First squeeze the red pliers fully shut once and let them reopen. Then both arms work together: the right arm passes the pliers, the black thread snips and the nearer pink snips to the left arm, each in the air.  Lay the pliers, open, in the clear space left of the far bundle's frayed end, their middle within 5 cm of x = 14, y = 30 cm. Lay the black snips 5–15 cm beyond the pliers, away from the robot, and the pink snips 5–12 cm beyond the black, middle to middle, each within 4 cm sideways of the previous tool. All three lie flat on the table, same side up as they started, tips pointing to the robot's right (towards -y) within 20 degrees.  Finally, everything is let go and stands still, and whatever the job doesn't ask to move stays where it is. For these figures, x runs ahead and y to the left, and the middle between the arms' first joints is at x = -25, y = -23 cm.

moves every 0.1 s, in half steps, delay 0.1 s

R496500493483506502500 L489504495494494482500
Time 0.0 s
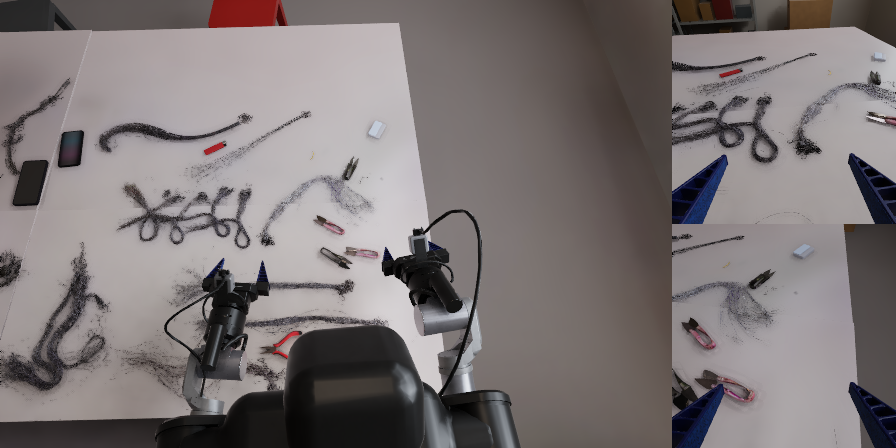C566 R549776364481554582598502521104e568746245 L442779354509525596600499491103e432744222

R491498485468510502500 L478510490488486464500
R485484486460514504500e507498588 L467512484483480452491
R484486482453516505500e517488607 L467512482482478448491
R480484481453514505500 L468508480482476446490
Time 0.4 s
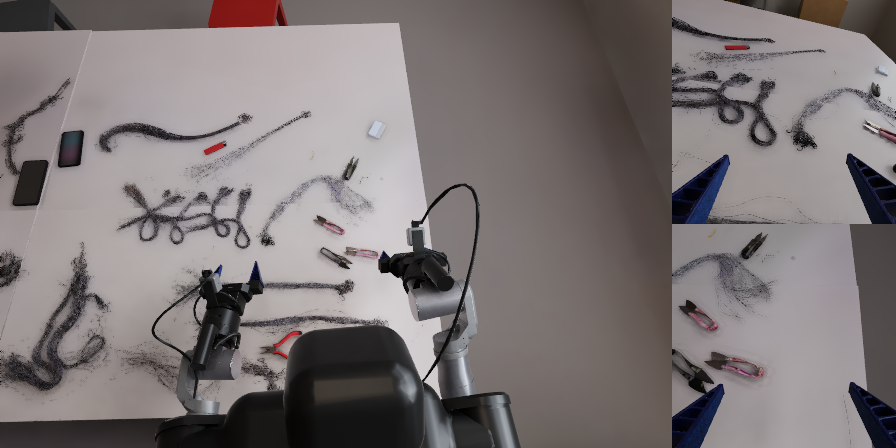C566 R547777359486573567599510511104e567746256 L438782352507532594596471503098e432744221

R473488475452516509500 L470508480482476446495
R470488470452520511500e491470597 L472508479482474448493e496496491
R465488467453522513500e575440603 L475506477482474448495e494496492
R460490455456526510500 L479504476484476449492
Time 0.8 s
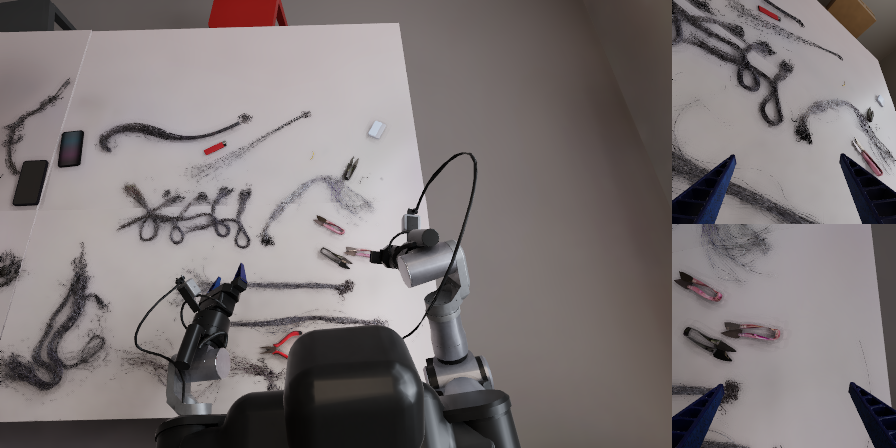C566 R539774352485592536597520490104e569739278 L432784347505544590571435528087e434743219

R457494442458532504500 L477504476484472449494
R438496433469538501500 L482504475481472450492
R429496431476544496500 L484502473482472448495e489496493
R418500424481544493500e489456553 L486498474481470450493e477492492
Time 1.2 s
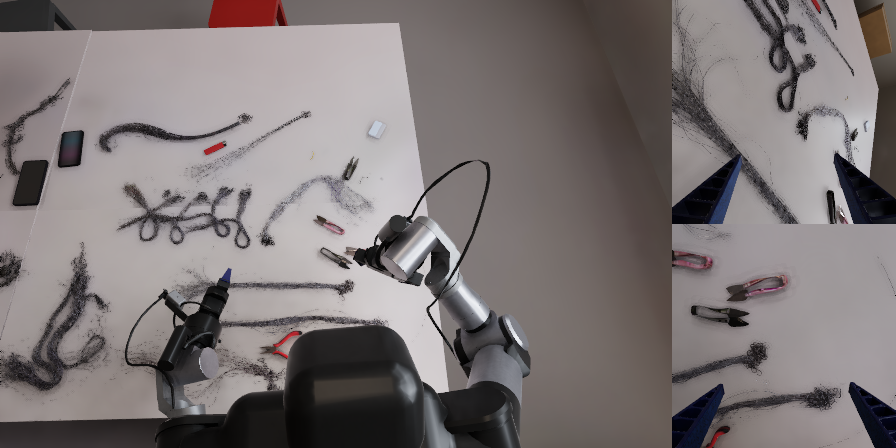C566 R527773338489598516588516455104e579727293 L428784342506553585533419548077e435744219

R417500426486544490500 L491500469479472452495
R415508425488544491500 L495496470481472452492
R409512426487546493500e433476539 L493496469479470452494
R408520430485548494500e424492522 L496496468479468453492e481492493
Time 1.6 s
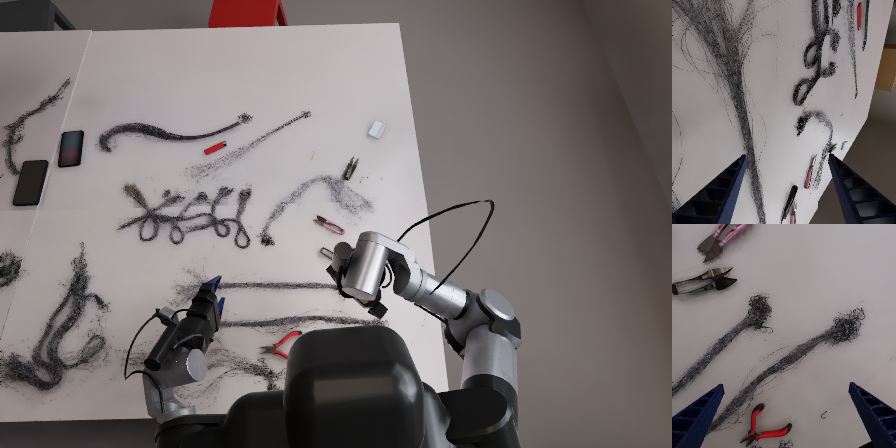C566 R509775323499600507566506425104e570723300 L427785335510563577492424564068e434743218

R407528434486546499500 L497492470479468453495e469488490
R406542438486546507500 L503496464476470455493
R408550440484546515500e461528476 L503494464476468455495
R410560447486544523500e489532470 L505490464476466457492e482492491
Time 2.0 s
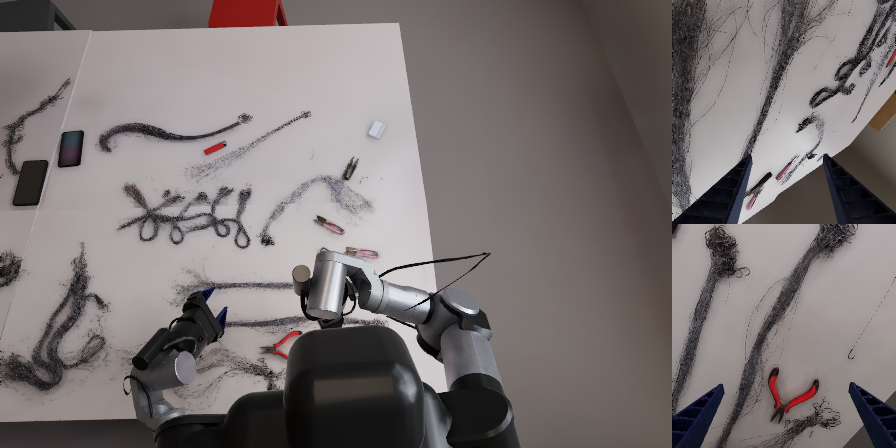C566 R492780312496600499540500408104e559725299 L427784329515571569456442569060e431742217

R415568454491540529500 L505488462473466458494e469488490
R430564460493534527500 L508492461476474465492
R443554465496528524500 L506492468481476470495
R469528482499514512500e509514482 L502496482489486485500
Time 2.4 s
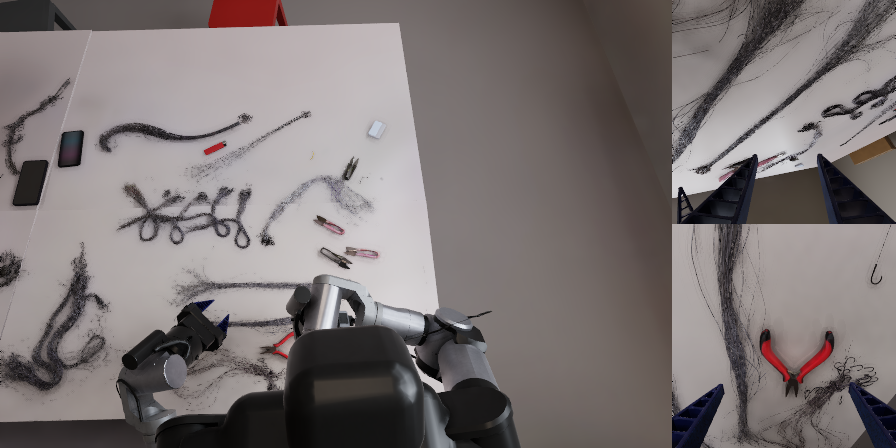C566 R474794304474596498511501401104e558733291 L429783321522578559426474562049e428741216

R493510488e505498503 L501498496e485492494
Le483492494
hold
hold
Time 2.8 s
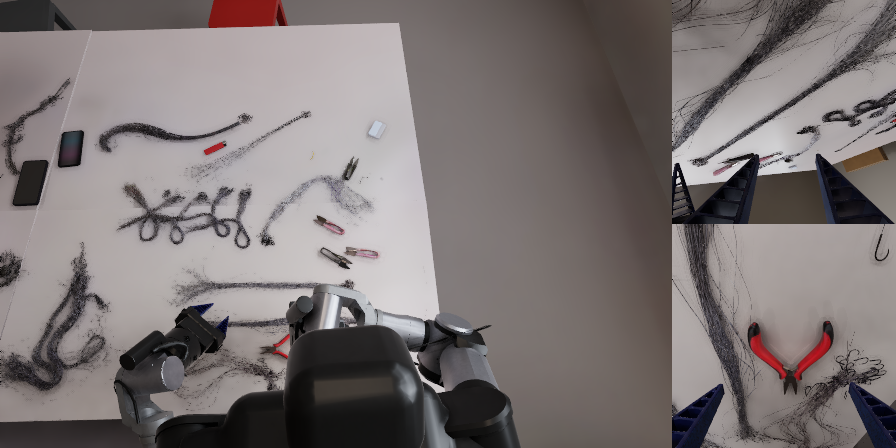C566 R472795302473596497510500400104e559734289 L429782320522578559425475561049e427740215

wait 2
R505532497
R512566493
R516570492
R510550494
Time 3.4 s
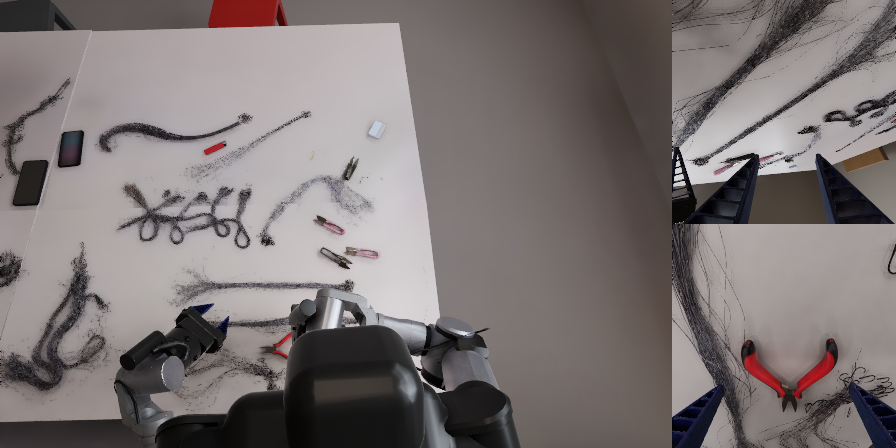C566 R474804302473596497510500400104e560736287 L429782320522578558425476561049e427740215

R502524499500500500460
R500508498500498500460
R498500500500498500460e500496506
R498500500500500500477
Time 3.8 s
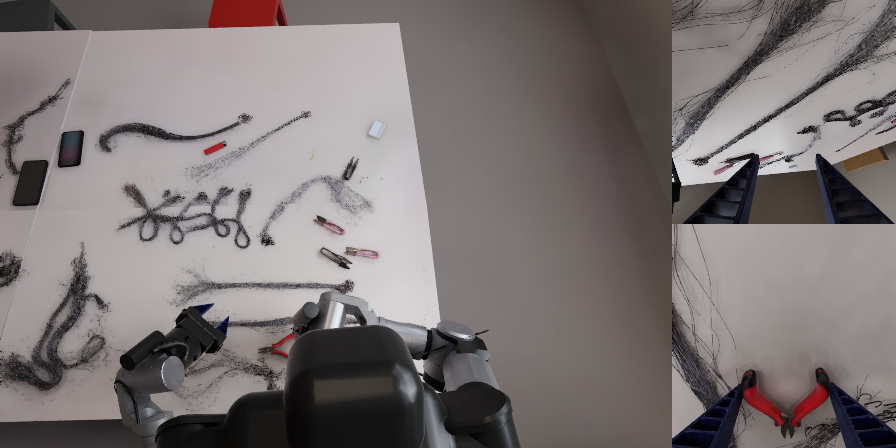C566 R474807302473596497510500401065e561736286 L429782320522578559425476561049e427740215

R500500500500500500488
R500500500500500500489
R500500500500500500489
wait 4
R500500500500500500537
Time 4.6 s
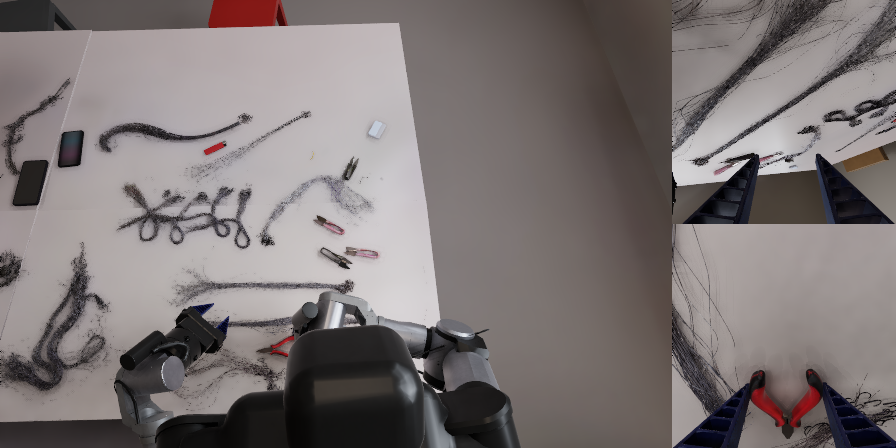C566 R474807301473596497510500401060e561736286 L429782320522578559425476561049e427740215

R500500500500500500537
R500500500500500500527
R500500500500500500507
hold
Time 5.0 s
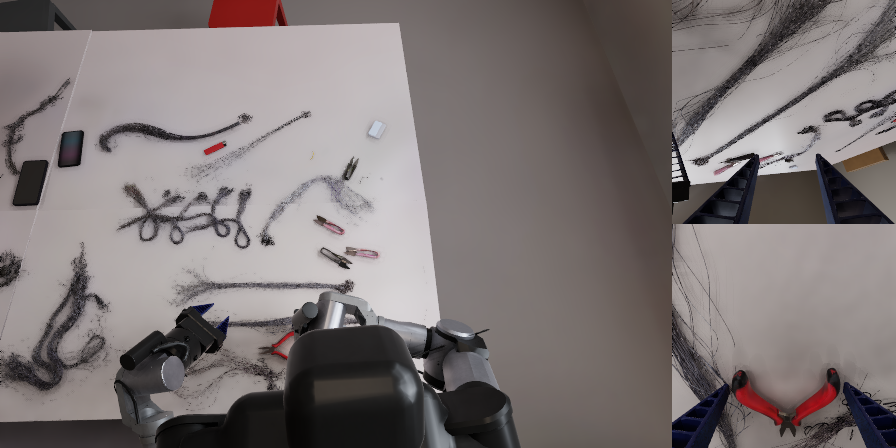C566 R474807301473596497510500401095e561736287 L429782320522578559425476561049e427740215

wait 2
R500482500
R500462500
R497466487500498502477
R498482475500498502477
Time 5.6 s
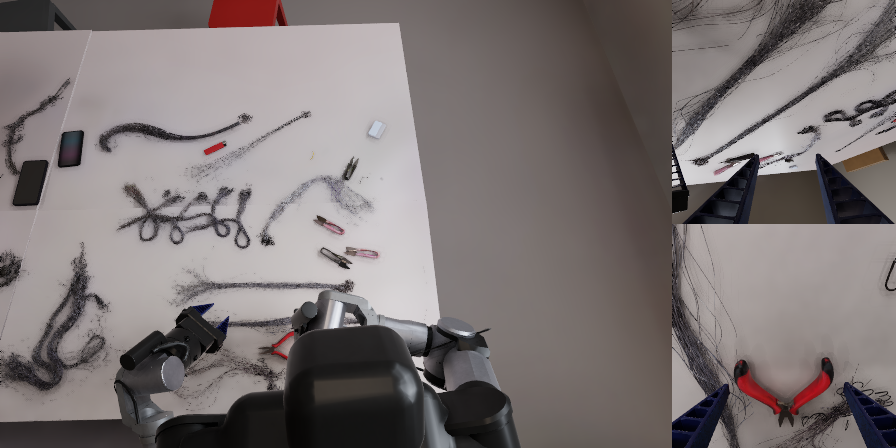C566 R474802301472596497511500401086e561736287 L429782320522578559425476561049e427740215

R503498462500498500460
R502504459500496500470
R502518467500496500469e507502498
R503528480500498500484e506500500
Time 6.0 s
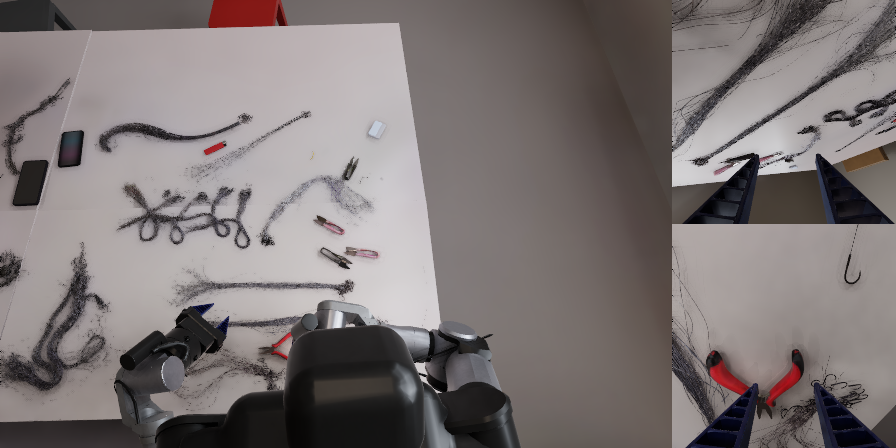C566 R474803293472596496512500401039e562737285 L429782320522578559425476561049e427740215

R504526493500500498492
R500520498
R498510500500500500468
R499504498500498502469
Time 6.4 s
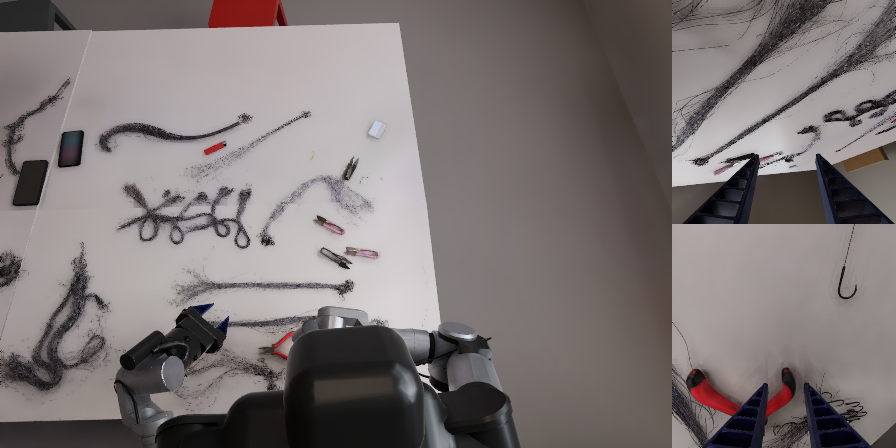C566 R475807293473596497512500401018e563737285 L429782320522578559425476561049e427740215

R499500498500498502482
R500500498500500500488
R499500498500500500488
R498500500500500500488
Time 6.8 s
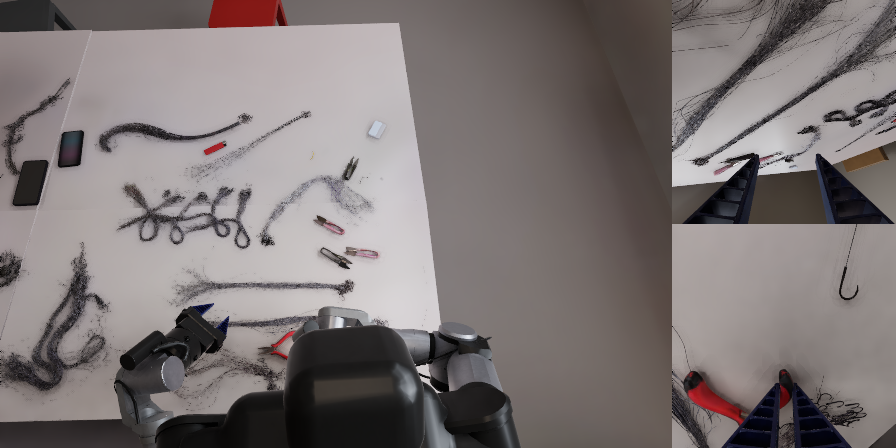C566 R475807293472596496512500401012e562736286 L429782320522578559425476561049e427740215

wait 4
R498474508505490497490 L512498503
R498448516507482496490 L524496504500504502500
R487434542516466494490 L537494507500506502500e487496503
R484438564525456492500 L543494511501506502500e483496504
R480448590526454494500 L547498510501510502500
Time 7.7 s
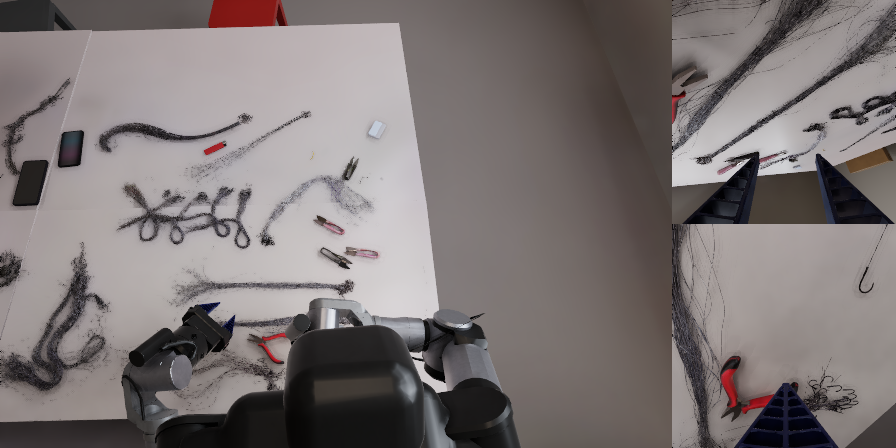C566 R474797299478598501535509407000e559731293 L435782322522579558426475563049e427740216

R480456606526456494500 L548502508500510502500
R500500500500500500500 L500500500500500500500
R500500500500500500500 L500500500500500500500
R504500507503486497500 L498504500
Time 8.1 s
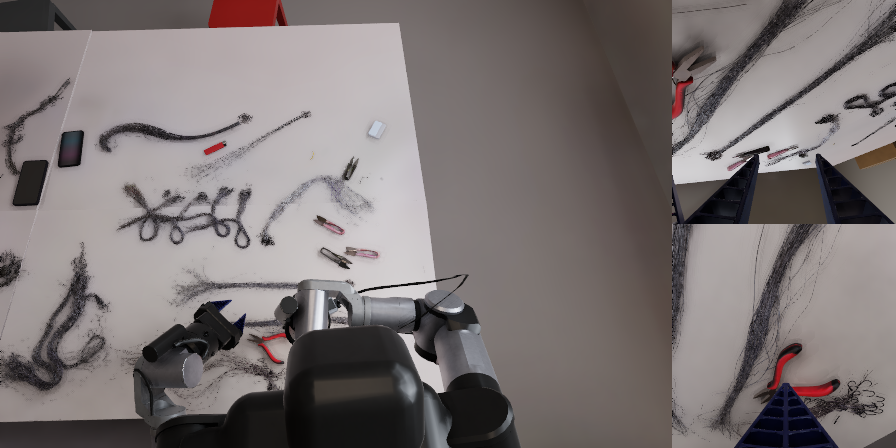C566 R472794307479598505548515413000e555725299 L439782322524579557428475565049e426740217

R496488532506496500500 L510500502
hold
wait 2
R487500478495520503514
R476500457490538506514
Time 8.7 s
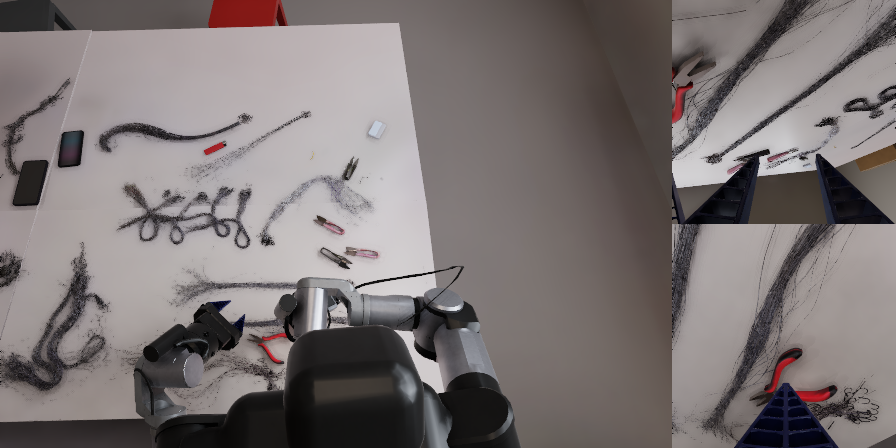C566 R472793309480598506548515414001e554725299 L439783322524579556429475565049e426740217

R467504442485548511524
R469510443485554513515
R474516448486556513510
R479518453488554516500e509534455
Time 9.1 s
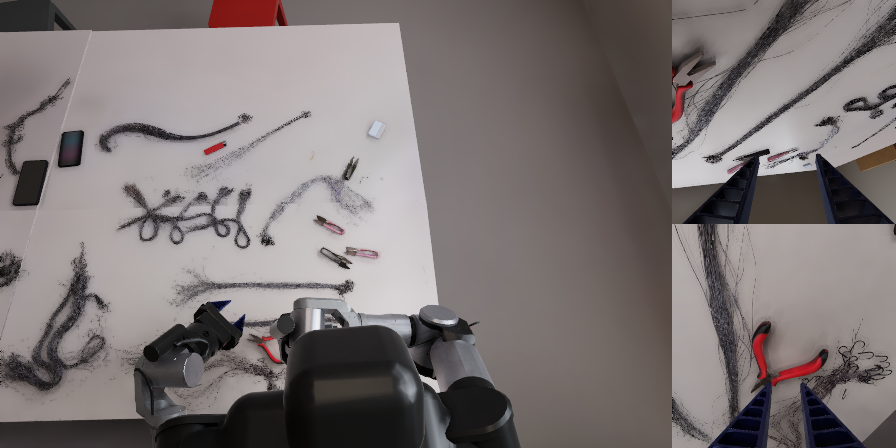C566 R465795298474596506508508401027e553733290 L439783322524579556429475566049e426740217

R484522465488552516500e515532454
R490526475490550514500
R493536480493538511500
R491542479496522507500
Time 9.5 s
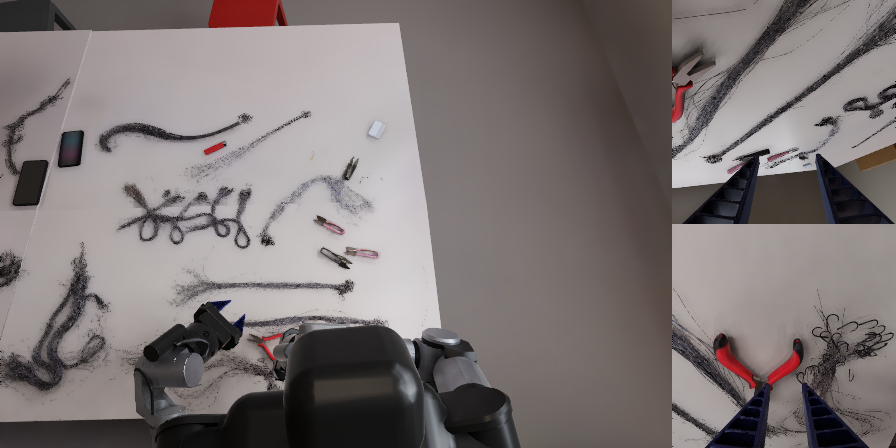C566 R462800293467594510473501404028e555739281 L439783322524579556429475566049e426740217

R499542489499510504500
R500538494e503498503
R502524500500502498471e502492515
R503512503500500498471
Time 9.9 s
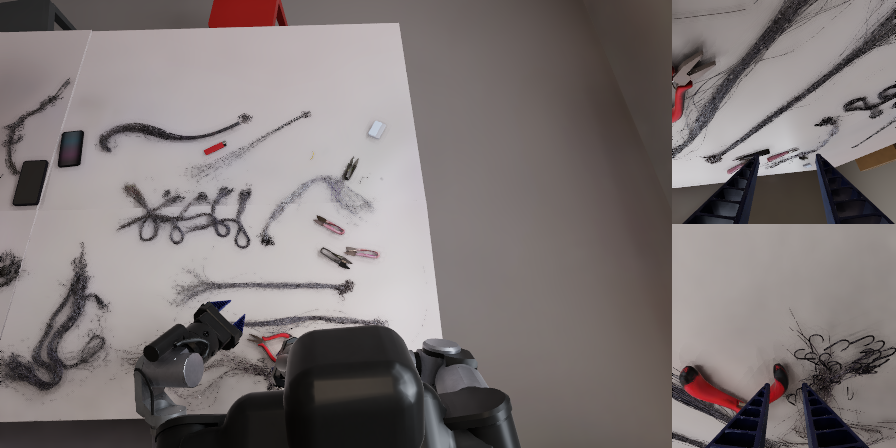C566 R462807292466593511468500405016e556741278 L439783322524579556429475565049e426740217

R502502500500500500484
R502502499500500500488
R504502501500500498488
R504502501500500500488
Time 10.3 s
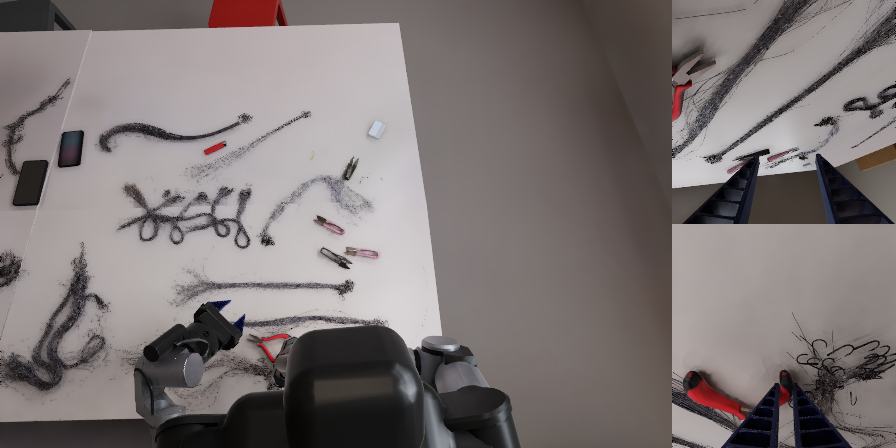C566 R462807292466593511468500405013e556740279 L439783322524579556429475565049e426740217

hold
hold
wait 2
R504476507501492496490 L504500501
R506452516501486494490 L510500500
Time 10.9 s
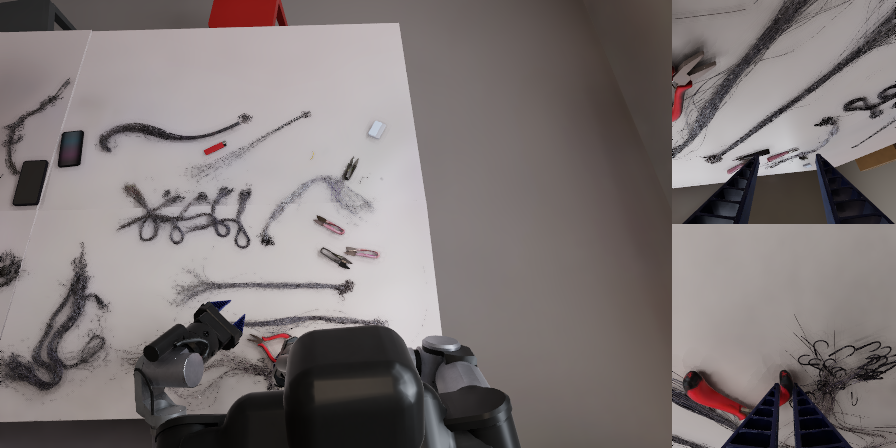C566 R463807292466594511469500405013e556739280 L439783322524579557429474565049e426740217

R502436544510466494490 L516502502500502500500
R506440559513448491490 L516502502e482494500
R511450581517442490490 L516502502500504500500e479492501
R513456590518442492490 L516504500
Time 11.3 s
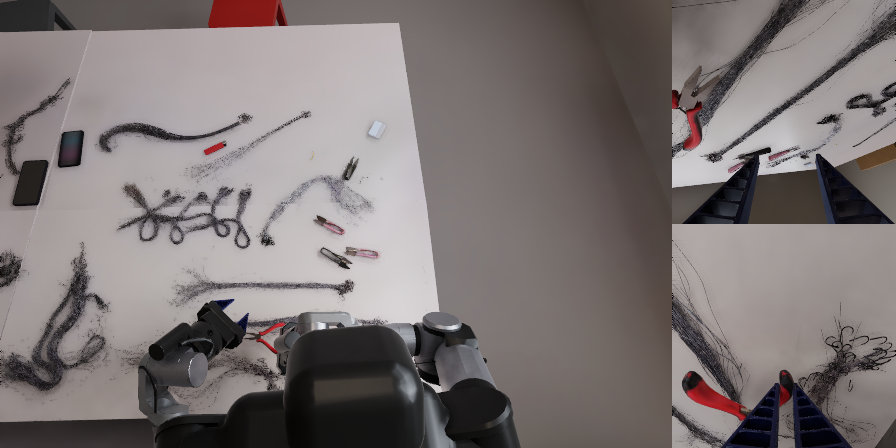C566 R465797299471595506499506400013e556732291 L442783323524579556429474566049e426740217

R513464598518444492490 L518504500
R510468601520444495490 L518502502500502500500
R506474602519446497490 L516502504e489496503
R502480601519446497490 L514502501500502500500e485496502
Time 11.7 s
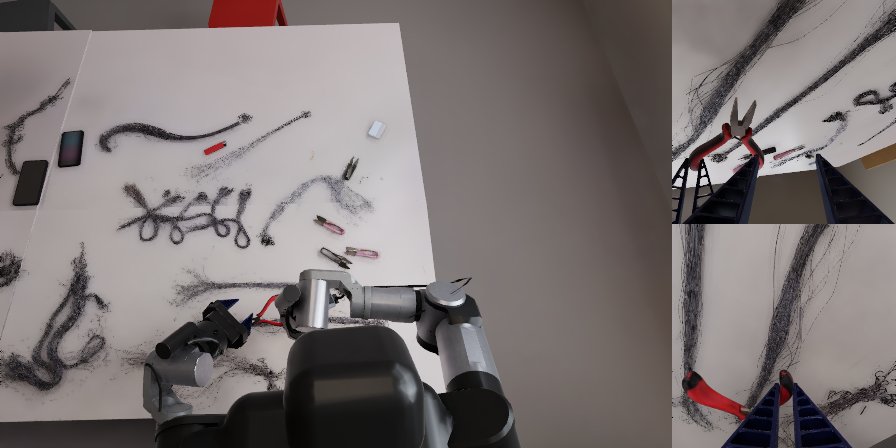C566 R468791316474596506542517411013e555720303 L444783323524579556431474567049e425740217

R495486585518452500490 L512502501
R491490568516462502490 L512502501502504500500
R491494535508480502490 L508500502
R491494512 L504500499
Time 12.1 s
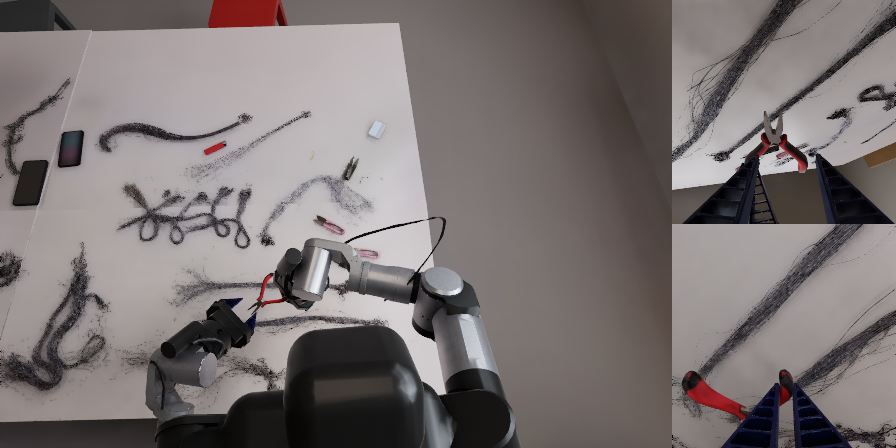C566 R469790332473596508567525431013e552713308 L446783323525579556432473568049e424740218

R490494500
R492494500
R492494500
R492494500
R494494500
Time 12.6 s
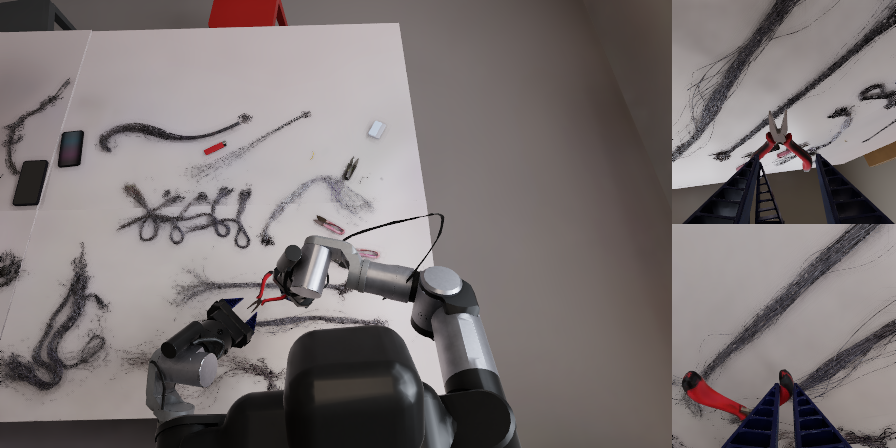C566 R468790332472596508568526431013e552713308 L447783323525579556432473568049e424740218

R496496501
hold
hold
hold
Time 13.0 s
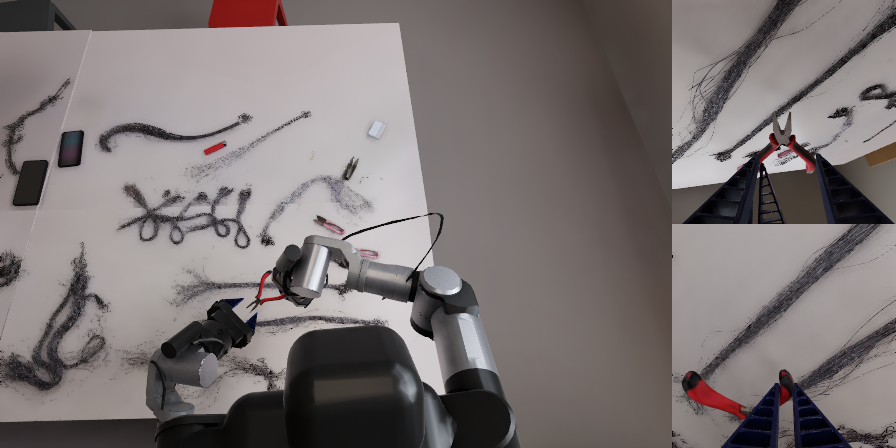C566 R468789332472596508568526432013e551713308 L447783323525579556432473568049e424740219

hold
L515520516
L528538530498500500500
L530540530498502500493
L518532525500502500493
L507518512500500500475e491500512
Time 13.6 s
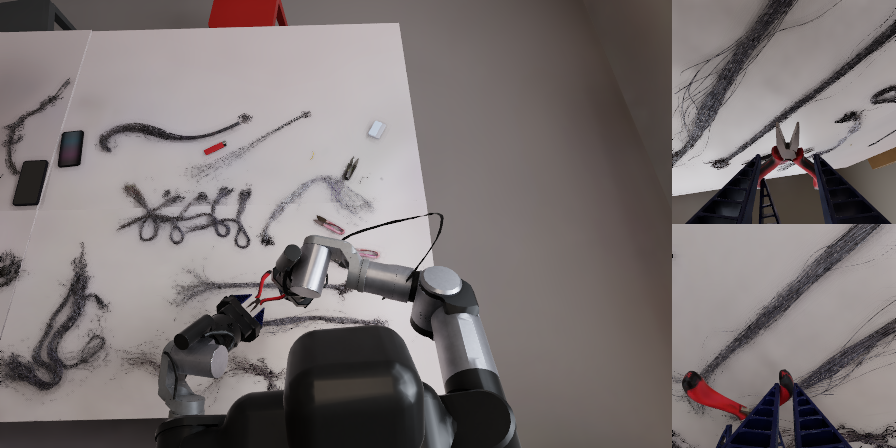C566 R468789332472596508568526432013e551713308 L451790328525579556433473569043e426742222

L503506505500500500479e488498505
L500500502500500502488
L500500500500500500494
L500500500500500500494
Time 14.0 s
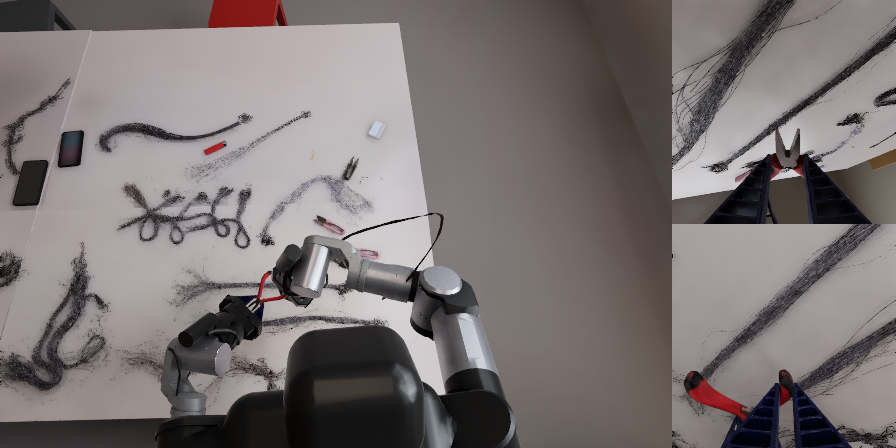C566 R468789332472596508568526432013e551713308 L452791329525579556432473569028e425742223

L500500500500500500494
L500500500500500500504
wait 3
R500500500500500500526
R500500498500500500526
R500500498500500500520
hold
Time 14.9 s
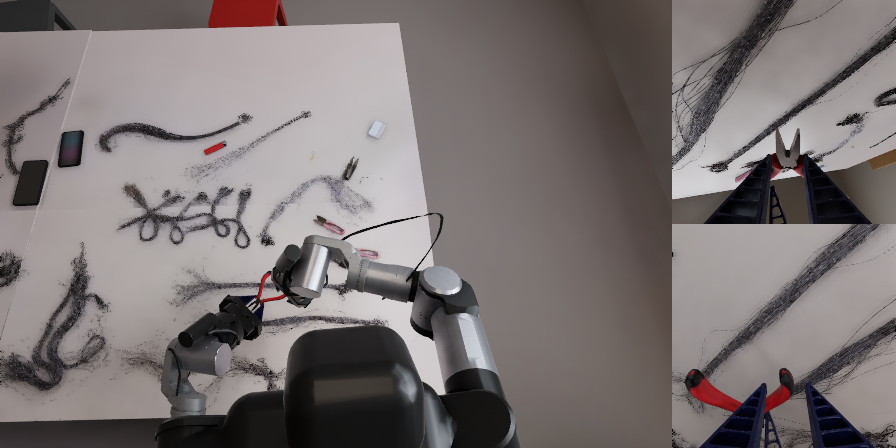C566 R467789332471595508568526432037e552712308 L452791329525579556432473569028e426742223

hold
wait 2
R512480503
R521460505
R536468528494524499500 L461496490
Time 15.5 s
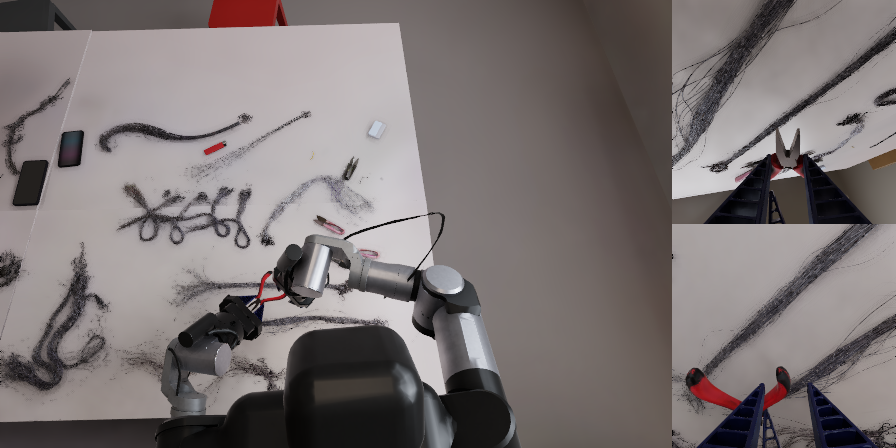C566 R470785333472596508568526431037e554712309 L452791329525579556432473569028e424741222

R551490544490548500500 L421492478
R568506560486558499500 L394492478496476499500
R575510564486558499500 L400492481493456494500
R578512569485560502500 L411490486492448492500
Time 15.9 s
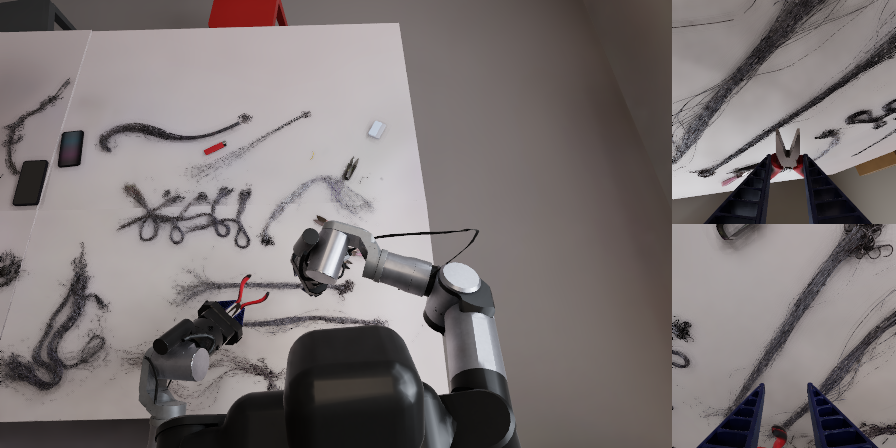C566 R480785342476597510542520411037e560711310 L437790325521580557425476562028e421739219

R580516569485562502500 L410492488492444492500
R576520566486562505505 L415492493492442490500
R568522560486562507505e522518487 L413492493490442489500
R558526549487562509500e516524483 L416490498490444489500e496508524
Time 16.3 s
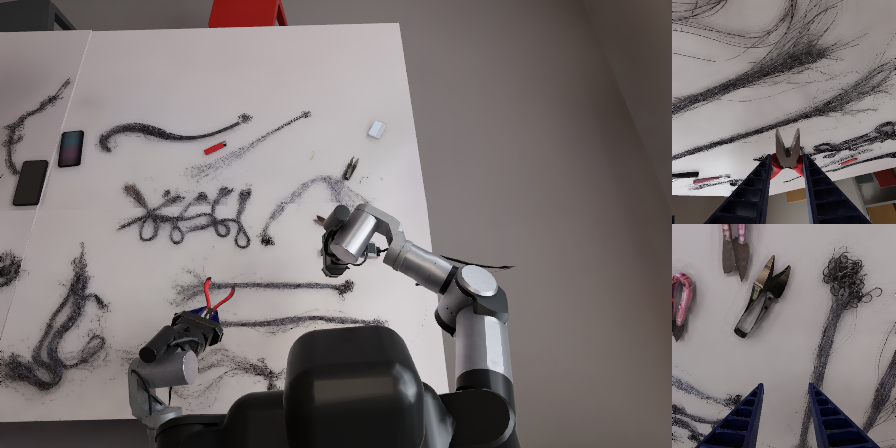C566 R498789357478597510493509401041e567713308 L416789322501584555403487522028e426741218

R546528540487562509500 L417490502492444490500e488506530
R529526524490552508500 L419496503492444492500
R517522515494544509500 L423498502490442491500
R503512503497522505500 L429500503492442490500
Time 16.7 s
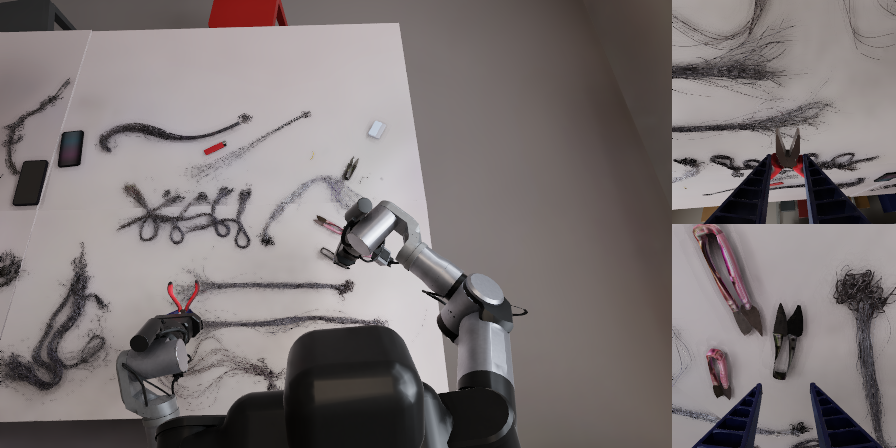C566 R504794363476596513455501411041e569716305 L400788322486588545402494481028e426743226

L432500508494444490500e482504555
L437504505492444492500e478500556
L439504505491444494500
L449508508495442495500
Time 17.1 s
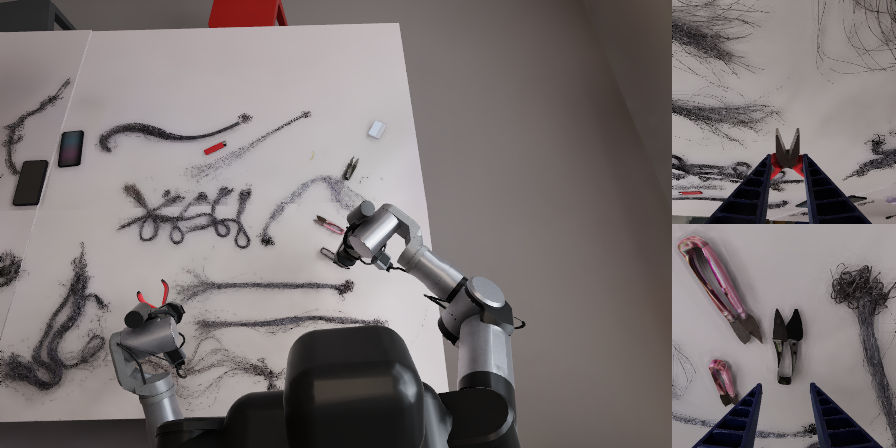C566 R505795363476596513453500412041e569717305 L386789322475591532418498443028e425744238

L451510508495442495500
L461516509497442495500e495494563
L463516509499442498500e493490560
L469520507499444498500
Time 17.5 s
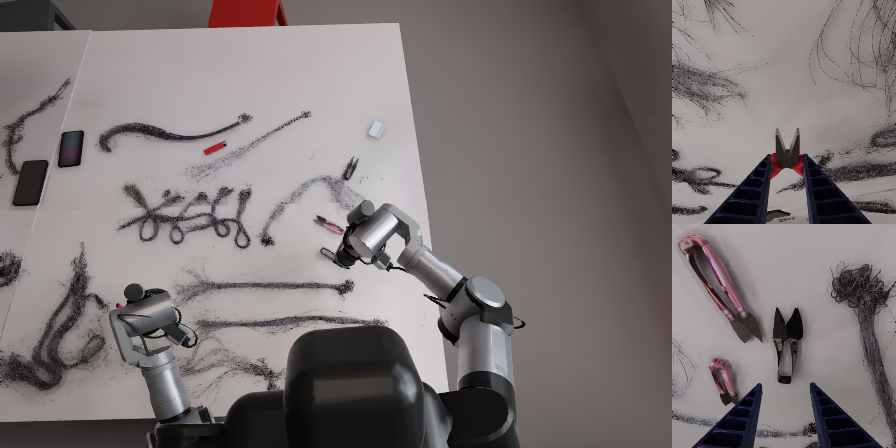C566 R505794363476596513453500412041e569717305 L377792323467593517450498413028e426744251

L473520510500442498500
L482524508502444499500
L488524507502448500500
L487540509502468500500
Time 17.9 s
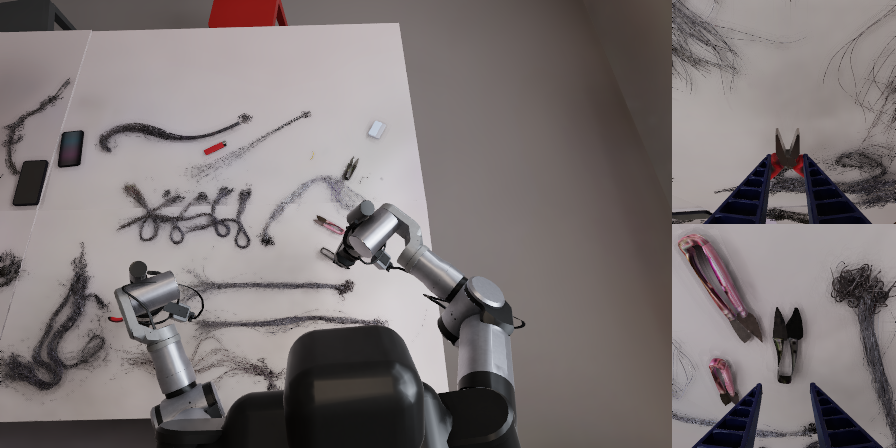C566 R505794363476596513453500412041e569717305 L372796324462593503490499401028e428742262

L488556514502488500500e529494534
L493554504e531498524
L503542505
L497518503
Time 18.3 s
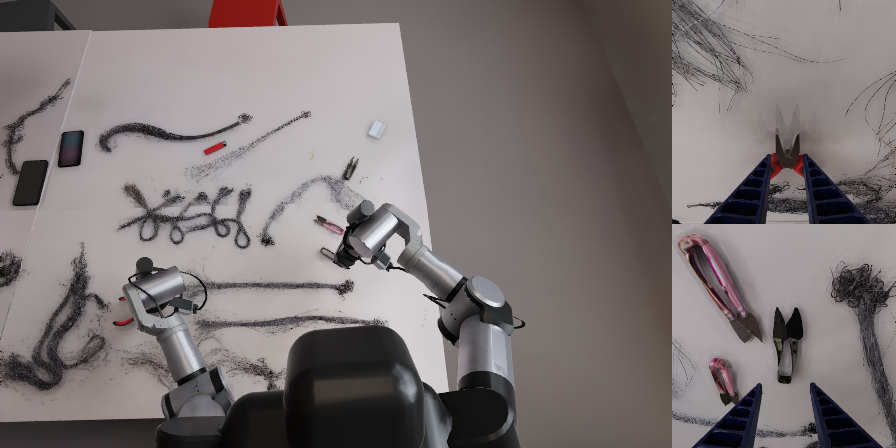C566 R505794363476596513453500412041e569717305 L371806326462593502495500400028e432741267

L498504501
L497498503
L498498501
L496498501
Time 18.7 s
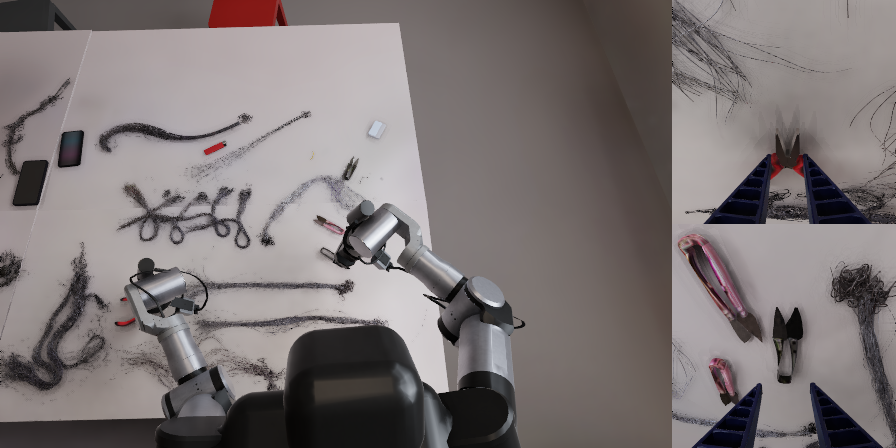C566 R505794363476596513453500412041e570718304 L371807326462593502495500400028e432741267

L496498501
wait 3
R495534503509494515491 L500498500500500500517
R491570504516490529491 L500500500500500500517
R507578496507496520495 L500500500500500500512
R509558498502500509500
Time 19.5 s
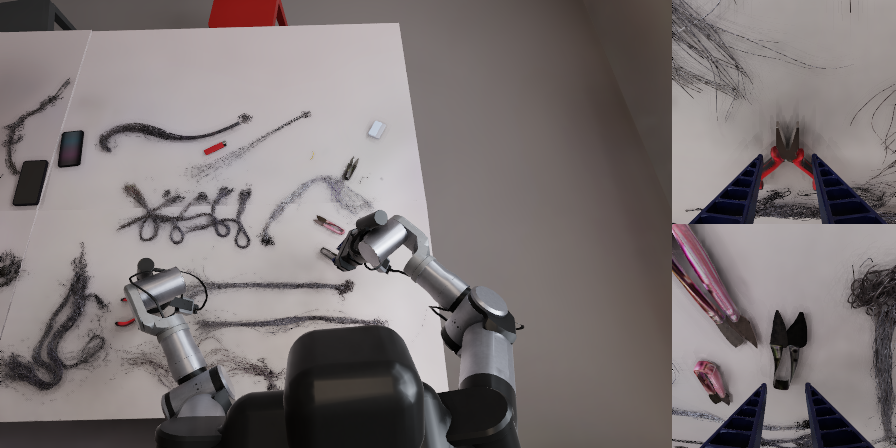C566 R504805364463591518458500409033e571722300 L371807326462593502495500400044e433741267

R498526501501500504495 L510466500500506500500e518504502
R503516497498502500495 L518432500500514500500e524508496
R502504500500500500469 L519418505502520499500
R500502500500500500471 L512424501502524500500
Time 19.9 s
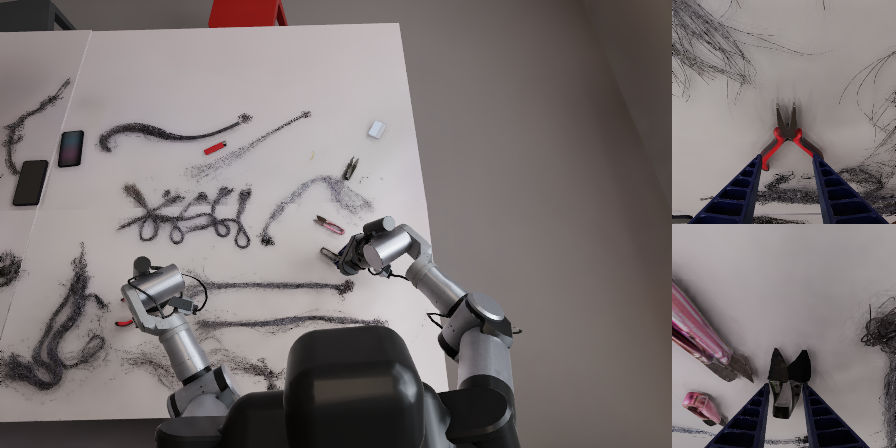C566 R503808364461590518458500409016e570725298 L373796326463593505486500401044e435742267

R502502500500500500484 L506458500500514500500
R502502500500502500485 L500486500
R502502500500502500485
R502502500500500498485
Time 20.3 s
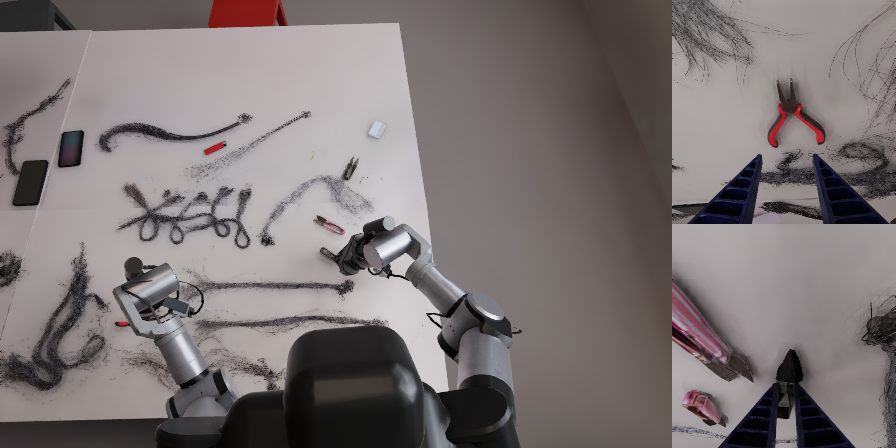C566 R503808364461590518458500409015e570724299 L374791326463593507480500402044e434742265

hold
R499484496500498498490 L519494497500520500500
R498466493500496498490 L534484494500540502500
R494458492503482495490 L550480490499552506500
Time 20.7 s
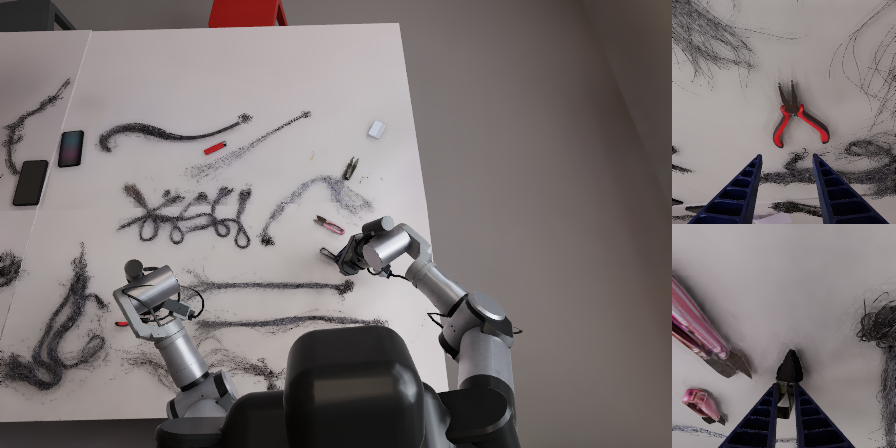C566 R503806363462591517458500409015e571724299 L376790326464593511470500405044e434743262

R490462489507472489490 L558478492498558508500e482516423
R483464484507468487490 L570482493496560509500e473510419
R483466477507466487490 L570484491495560513500
R480468472509468488490 L583488496495560513500
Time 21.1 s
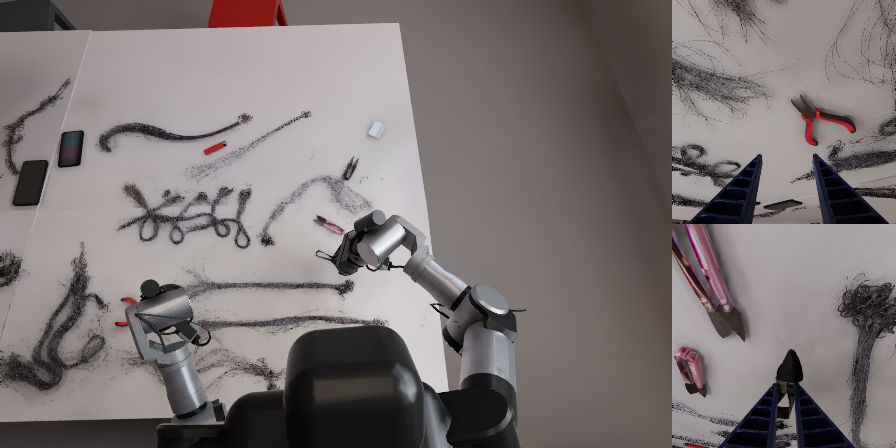C566 R500798359466593513480507402015e572720302 L391785325467591525430494429044e432746247

R477470468509468488490 L585486498496560516500
R471472460509466488490 L590488502496560516500e465492448
R469474457511466488490 L593492500494558515500e455486458
R465478450513466491490e492504498 L595494501491560518500
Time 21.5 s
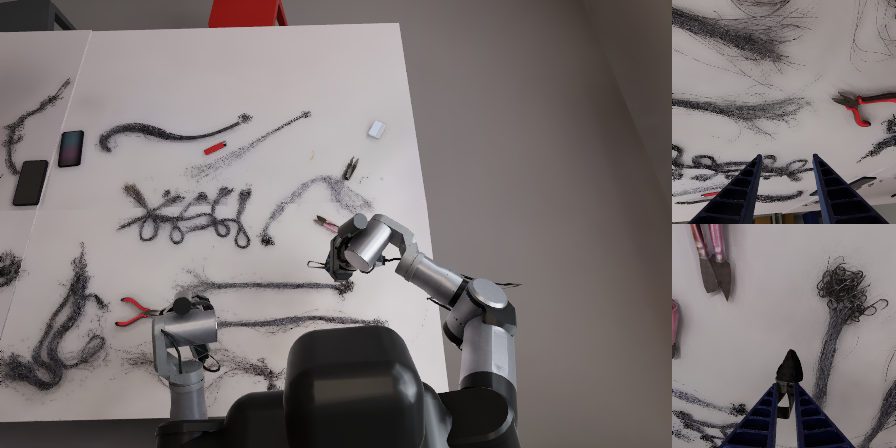C566 R496793352470595512500513401015e571718304 L406783325469589534410484460044e429746238

R460480445513466491490e488508497 L600496504494560517500
R455482439510470494490 L600496504494558517500
R457484442512472495490 L600498504493558519500
R466490453509478496490 L601498507494560517500
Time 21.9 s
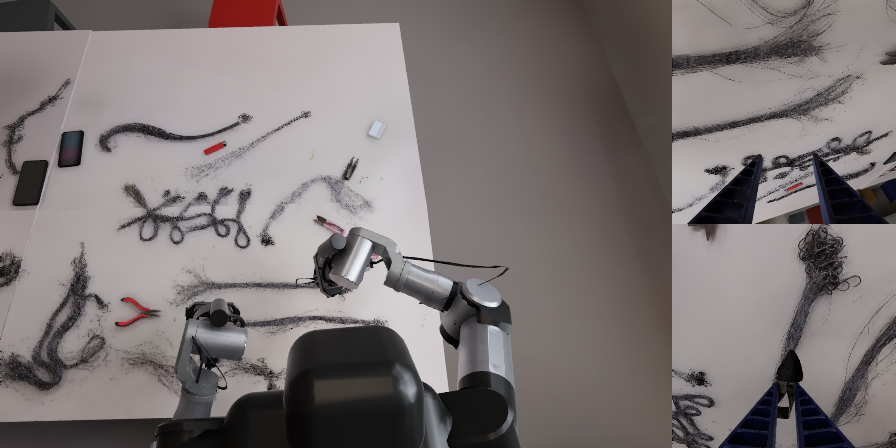C566 R487789340474595514525521406015e569719304 L428782326474587543405469507044e425744236

R469492459507482498490 L601500507492560517500
R486496480505490497490 L598500506494560517500
R494498492 L595500507494560515500e505502528
L593500509495560513500e507502529
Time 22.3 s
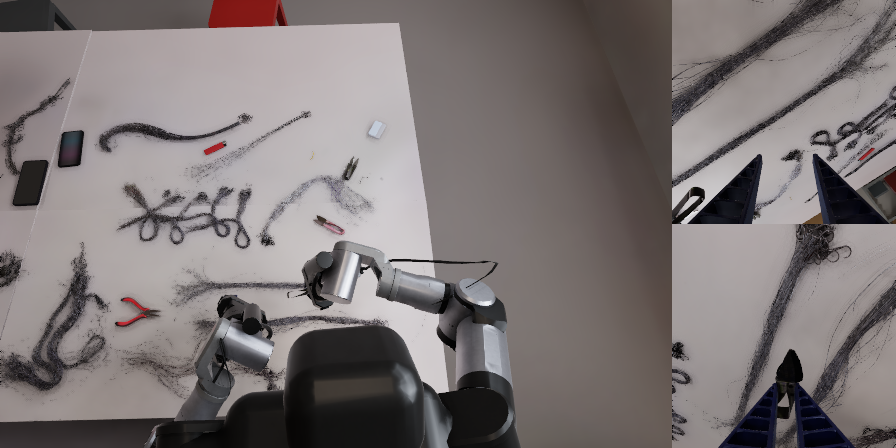C566 R483788335474595515533523409015e567719304 L445782327482586547419460543044e423743241

L591502508495558511500
L583502506496560509500
L577502507496560509500
L566502508499546506500
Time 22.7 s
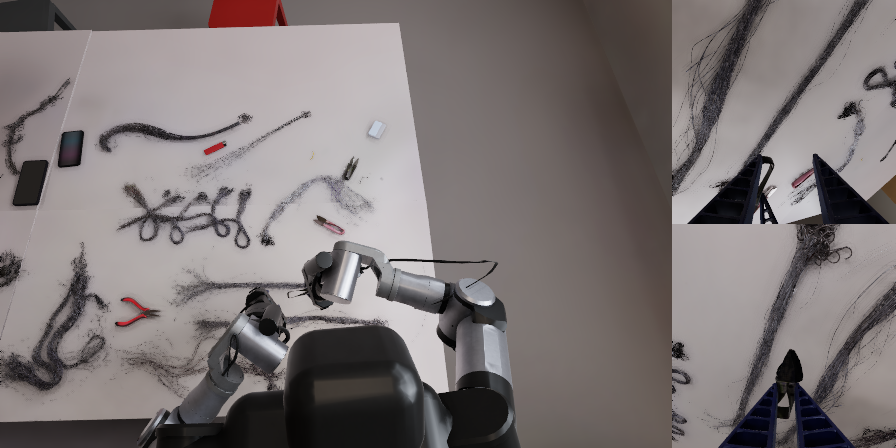C566 R484788335474595515533524409015e567719304 L465783328498588548453457577044e422743248

L562504507500532502500
L536504503500516502500e516504510
L515500499e513506499
hold
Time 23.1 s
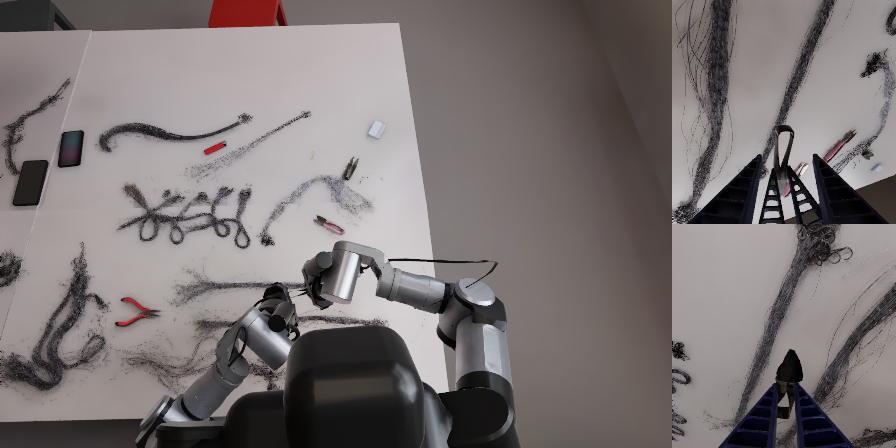C566 R484788335474595515533524409015e567719304 L473783329503588548465456583044e423742252

hold
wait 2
L512520511
L521540522502500499500
L520542519
